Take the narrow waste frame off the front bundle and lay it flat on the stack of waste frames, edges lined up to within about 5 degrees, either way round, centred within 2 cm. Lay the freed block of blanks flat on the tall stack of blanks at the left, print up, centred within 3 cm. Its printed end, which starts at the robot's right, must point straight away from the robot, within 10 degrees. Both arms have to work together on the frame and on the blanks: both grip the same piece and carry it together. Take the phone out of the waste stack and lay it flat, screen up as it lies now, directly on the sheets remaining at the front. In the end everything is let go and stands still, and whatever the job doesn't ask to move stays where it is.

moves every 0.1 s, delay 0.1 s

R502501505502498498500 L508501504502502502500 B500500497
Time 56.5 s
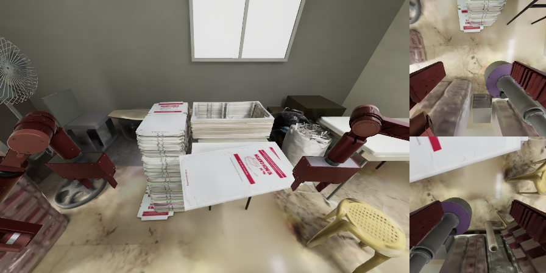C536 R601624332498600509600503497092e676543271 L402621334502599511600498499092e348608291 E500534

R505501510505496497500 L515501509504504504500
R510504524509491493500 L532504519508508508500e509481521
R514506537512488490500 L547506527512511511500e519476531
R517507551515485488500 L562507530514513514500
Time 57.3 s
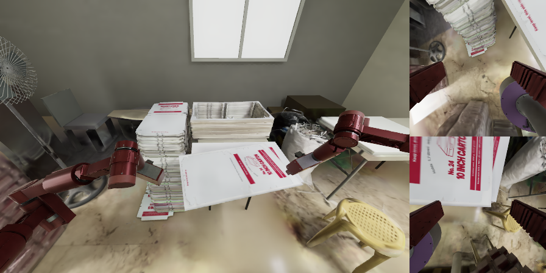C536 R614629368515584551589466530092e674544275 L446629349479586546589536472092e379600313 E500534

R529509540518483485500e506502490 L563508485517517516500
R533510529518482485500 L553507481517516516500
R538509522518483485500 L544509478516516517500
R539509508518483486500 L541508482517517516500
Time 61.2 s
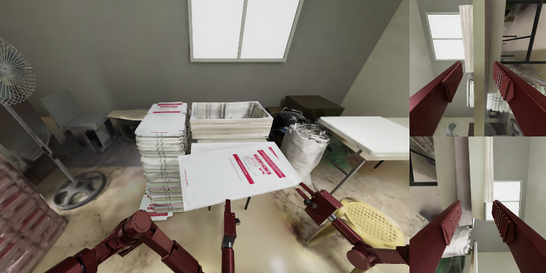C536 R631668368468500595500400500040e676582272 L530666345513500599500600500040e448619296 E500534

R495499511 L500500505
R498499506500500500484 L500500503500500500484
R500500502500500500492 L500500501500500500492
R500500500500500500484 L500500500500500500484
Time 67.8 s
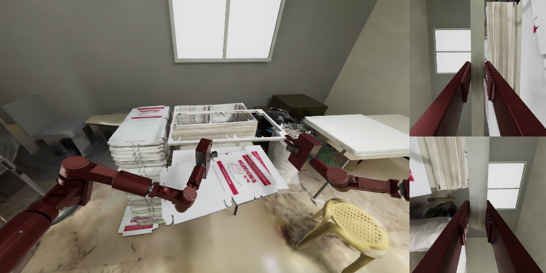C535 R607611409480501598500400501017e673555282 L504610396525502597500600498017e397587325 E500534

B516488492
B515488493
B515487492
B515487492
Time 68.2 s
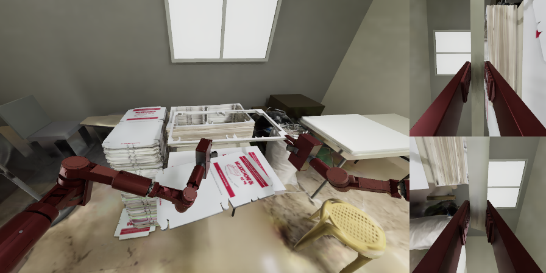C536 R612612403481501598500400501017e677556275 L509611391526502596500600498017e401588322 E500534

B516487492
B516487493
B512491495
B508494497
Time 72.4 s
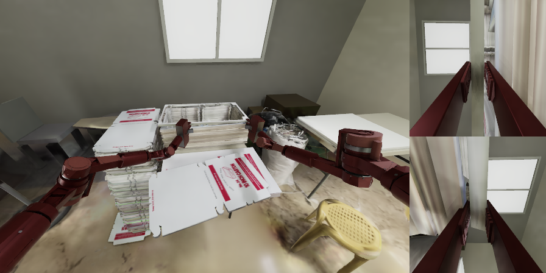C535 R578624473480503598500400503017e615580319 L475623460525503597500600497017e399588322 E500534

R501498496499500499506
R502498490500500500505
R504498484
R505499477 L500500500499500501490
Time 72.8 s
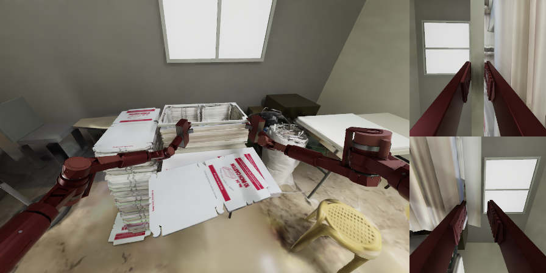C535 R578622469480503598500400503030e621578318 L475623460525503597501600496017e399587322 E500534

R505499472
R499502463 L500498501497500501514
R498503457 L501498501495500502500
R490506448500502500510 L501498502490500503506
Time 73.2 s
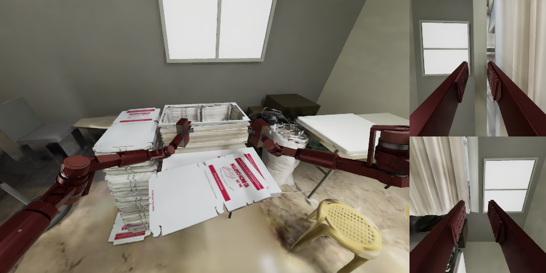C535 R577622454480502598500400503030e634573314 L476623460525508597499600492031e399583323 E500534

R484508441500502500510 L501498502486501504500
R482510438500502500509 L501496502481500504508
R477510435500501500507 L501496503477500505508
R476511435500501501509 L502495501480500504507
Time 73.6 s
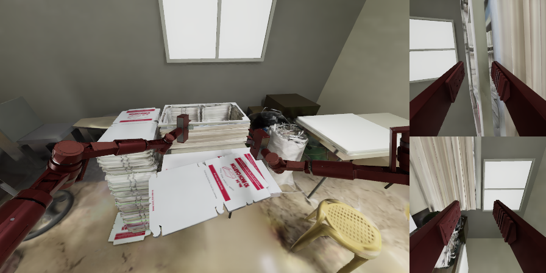C535 R569625428483501599500400501046e642571310 L475623462523534591492594467039e402568325 E500534

R486507463500501501507 L500493500488500503505
R487507463 L502497498490501503500
R491504472 L501496499491501502500
R487507463500501500507 L495492496491499502500
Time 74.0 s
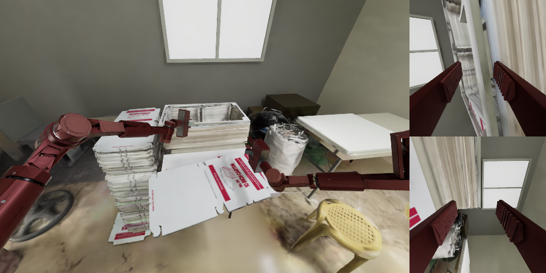C535 R563629411484502599501400502053e643573308 L476623461522551583488586450044e414549325 E500534

R481509443500502500507 L495497489491500502500
R486507463 L498495491493500500500
R485507463500501500507e490508505 L493504477494502497505e484477496
R481509444500502499507 L488506468496504497505
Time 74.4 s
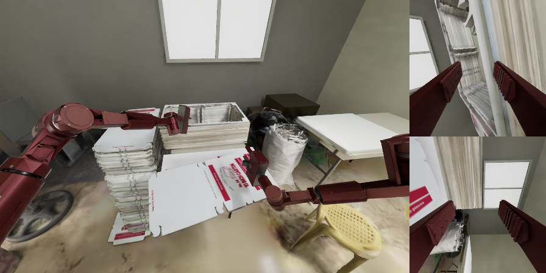C535 R559630393489500599501400500064e641578309 L475623455523558578488581443047e415541324 E500534

R485508463 L489503479499505501500
R484507464500500501507 L487504477501505498506e426516503
R489504473501501500507 L487505475502505496506
R484508464e479515507 L483505463503508495500
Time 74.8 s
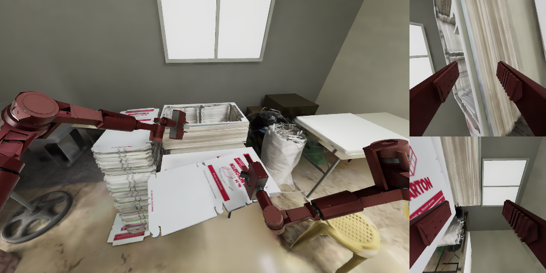C535 R551635376488501599500400501073e634585311 L468623445529557577486582444054e391542321 E500534

R478509446500502500507e467524508 L471510447504510492506
R472512438499502500507 L468510440506511491506
R473512436499501501509 L463512438505510490507
R474511435500501501507 L464514438504511491506
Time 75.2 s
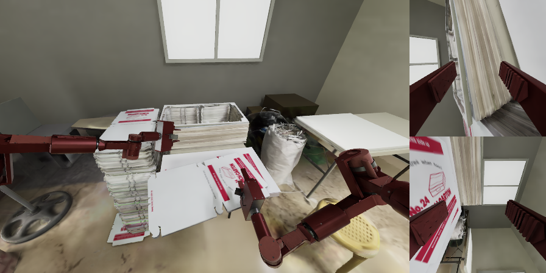C535 R542637353492500600501400500084e620597313 L457625421548546575489588454064e354565308 E500534

R479511441500501500506e455535496 L467517437504511491508
R486509449500501500505e462529493 L465515437505511491506
R489506465 L467516436505511491507
R494504479 L468520434504512491506
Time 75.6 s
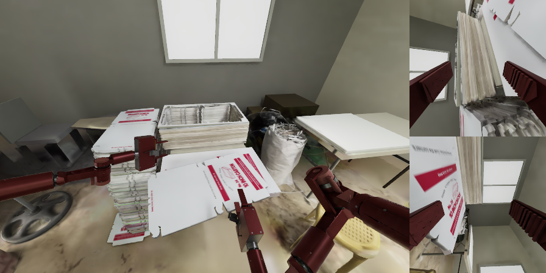C535 R535641331494500600501400500090e607609310 L443629395566531568495593463075e331590279 E500534

R498502490 L469517435504512490508
R499501497e508509493 L470521433503511491506
Re511510492 L470520434503511491507
L470514437504511490506
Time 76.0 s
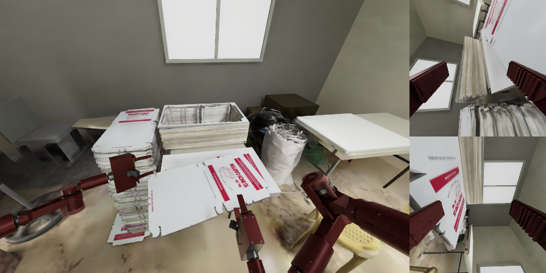C535 R535641329494499600500400499091e605613308 L430634368581516557501596471087e323605249 E500534

L475511447503509492505
L481507457503508493500
Re509508493 L488504473503505496500
Re510509492 L494500485502502498500
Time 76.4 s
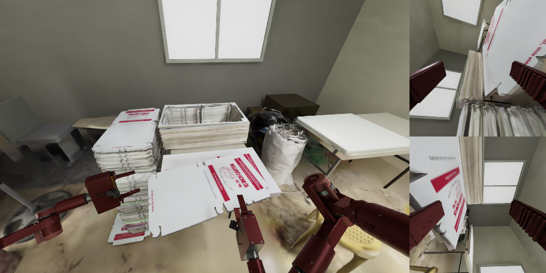C535 R534641329493499600500400499091e607614307 L420639351587506548507596474091e321604234 E500534

L498499493
L500498498
L500497500
L501497500
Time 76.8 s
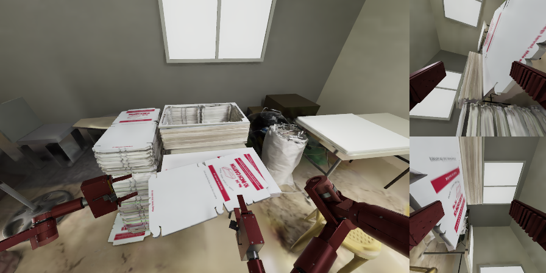C535 R535641329493499600500400500091e608616306 L420639349588505548508596475091e321604233 E500534

hold
hold
hold
hold
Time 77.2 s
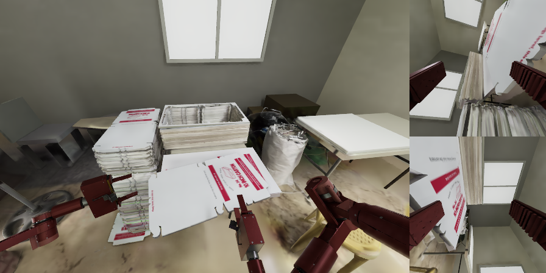C535 R535641329493499600500400499091e608617305 L420638349588505548508597475091e321604233 E500534

R500506500 L500505500500500500495
R500511500 L500511500500500500495
R500522500500500500495 L501521501500500500491
R500531500500500500495 L502530501500500500491
R500538500499500500491e503518485 L502533500499500499491
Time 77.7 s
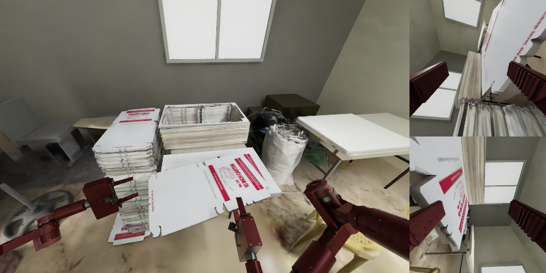C535 R535650329494499600501400499087e609620303 L420646350588505548508597476081e323608234 E500534

R500541502500500500491e502519484 L501533500499500499491
R500534506500500499491 L501523501500500500491
R499526509500500499491 L501514501500500500491
R499515514500500500491 L501507500500500500491
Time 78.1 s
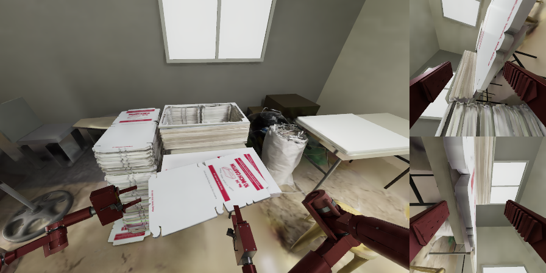C535 R534664332493499600500400499073e609625299 L420657349588505548508596475068e326613235 E500534

R499506519500500500491 L501502500500500500491
R500502521500500500491 L500500500500500500491
R500500521500500500491 L500500500500500500491
R499500516500500500491 L500500500500500500492
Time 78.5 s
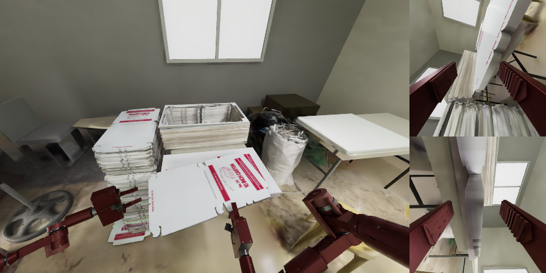C535 R534667339493500600500400500060e610624299 L420658349588505548508596475055e326614235 E500534

R499500512500500500491
R500500507500500500491
R500499504500501500491
R500500502500501500491
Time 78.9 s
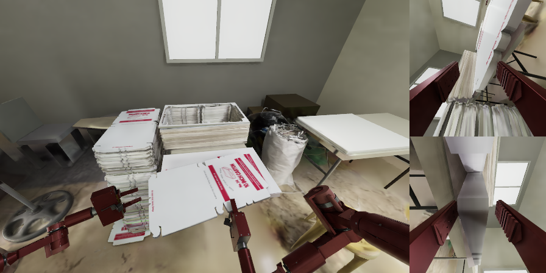C535 R533667343493500600500400500047e610622301 L420658349588505548508596475051e326614235 E500534

R500500500500500500491
R500500500500500500491
R500500500500500500491
R500500500500500500491
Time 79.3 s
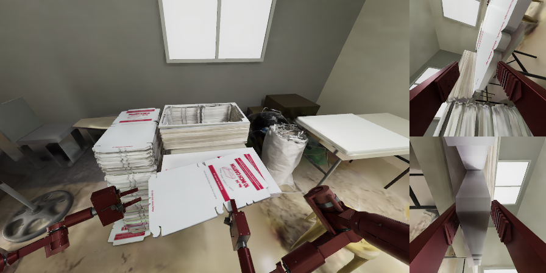C535 R534667343494500600500400500034e610622301 L420658349588505548508596475051e326614235 E500534

R500500500500500500491
R500500500500500500491
R500500500500500500491
R501500500500500500491
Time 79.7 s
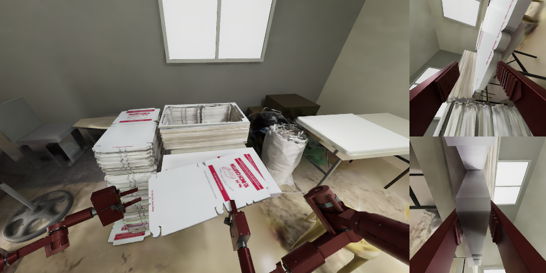C535 R534667343494500600500400500021e610622301 L420658349588505548508596475051e326614235 E500534

R500500500500500500491
R500500500500500500491
R500499500500500500492
R500500500500500500495
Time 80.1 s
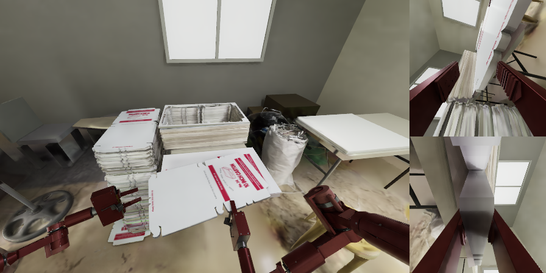C535 R534667343494501600500400501017e610622301 L420658349588505548508596475051e326614235 E500534

R500500500500500500495
R500500500500500500505
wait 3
R500497500
R500493501498500499500
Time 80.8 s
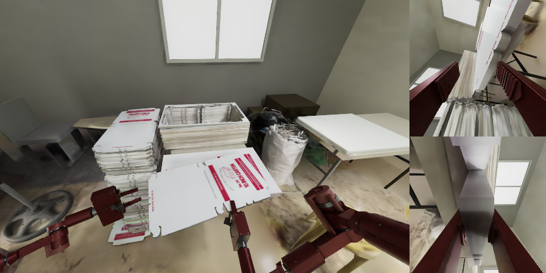C535 R534667343493501600500400501017e611621301 L420658349588505548508596475051e326614235 E500534

R500487501495500498500
R500482502494500498500
R499477504493500498500 L500500500500500500495
R499474504491500497500 L500500500500500500495
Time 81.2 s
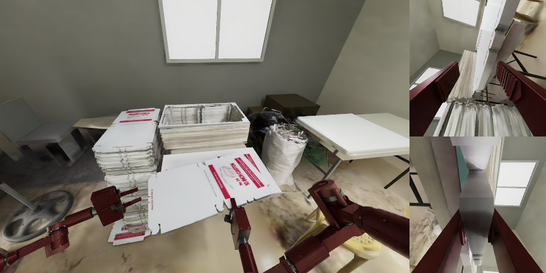C535 R534660344494511599497401510017e613616304 L420658349588505548508596475049e326614235 E500534

R499474505491500497500 L500500501500500500494
R499475506492500497500 L501500501500500500495
R499480505494500498500e499476514 L504500502
R499485504496500499500e497478513 L506500504
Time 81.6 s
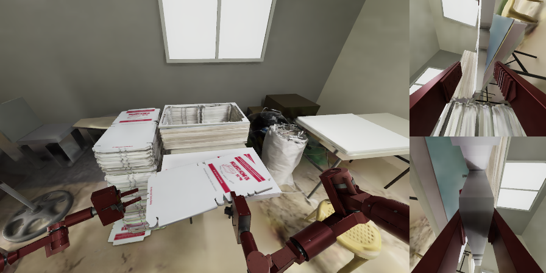C535 R533650345494523597492403523017e616608309 L421658350588505548508596475044e327614236 E500534

R499490503 L510500506
R500495502499500500500 L513500507
R500498501 L516501508
L517501509
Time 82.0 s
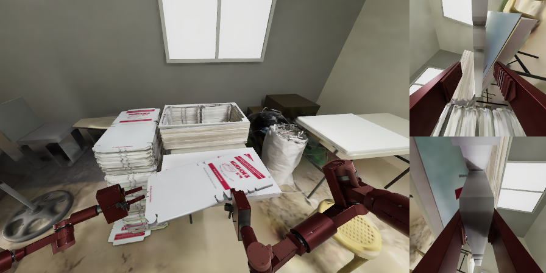C535 R533648346494526596492404525017e615603312 L426658353588505548509596475044e329616239 E500534

Re494492505 L518500510
Re493491506 L519500511
L517500510
L516500509
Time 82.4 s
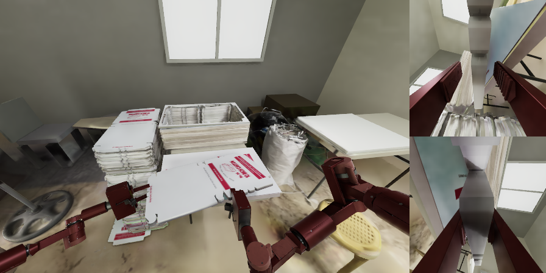C535 R533648346494526596491404525017e614601313 L434658357588504548509596475044e332620243 E500534

L513500507
L509500505
Re494493505 L504500503500500500495
Re494493504 L501501501500500500495
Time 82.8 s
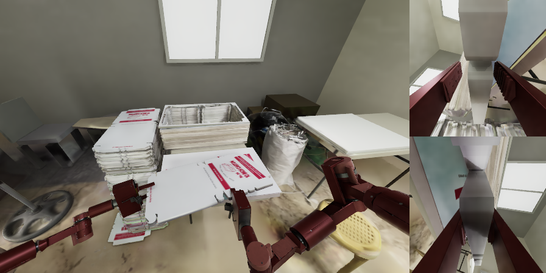C535 R533648346494526596492404525017e614601313 L437658359588504548509596475041e333622245 E500534

L500501500500500500491
L500500500500500500491
L500500500500500500491
L500500500500500500491
